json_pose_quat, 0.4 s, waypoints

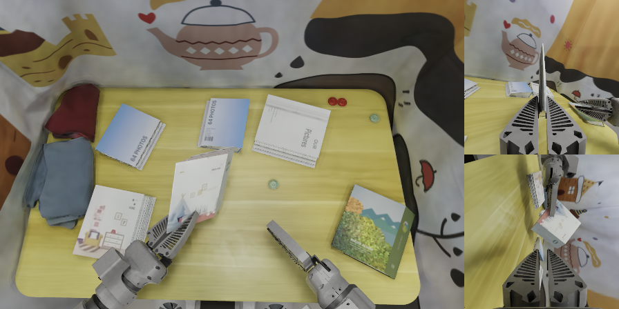R 332 -130 114, 74 63 -24, 18 16 97, 20. L 363 63 117, 75 -65 -5, -59 -71 37, 18. Camera 278 -47 780, 33 2 -94, 2 -100 -2
{"right": {"position": [0.332, -0.130, 0.114], "rotation": [0.259, 0.329, 0.715, 0.561], "gripper": 0.020}, "left": {"position": [0.363, 0.063, 0.117], "rotation": [0.359, 0.714, -0.120, 0.589], "gripper": 0.018}}

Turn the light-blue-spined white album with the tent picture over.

{"right": {"position": [0.331, -0.130, 0.114], "rotation": [0.258, 0.329, 0.714, 0.561], "gripper": 0.021}, "left": {"position": [0.358, 0.077, 0.115], "rotation": [0.041, 0.596, -0.416, 0.686], "gripper": 0.000}}
